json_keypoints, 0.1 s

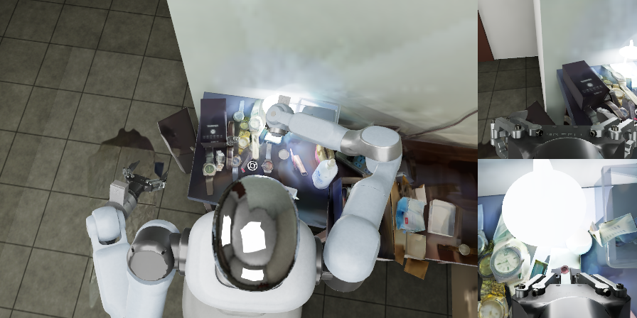R 538 -94 195, 24 -3 -97, -17 -99 -1, 13. L 296 334 400, 77 -21 -61, -26 -97 0, 103. Camera -46 21 1590, 31 2 -95, 7 -100 0
{"right": {"points": [509.6, -89.8, 311.8, 540.9, -77.4, 195.4, 535.2, -110.4, 195.2]}, "left": {"points": [203.6, 359.2, 472.5, 279.5, 274.6, 399.9, 311.7, 393.5, 399.4]}}

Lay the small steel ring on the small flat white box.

{"right": {"points": [515.2, -92.7, 288.7, 545.2, -87.6, 172.2, 541.8, -107.3, 172.2]}}
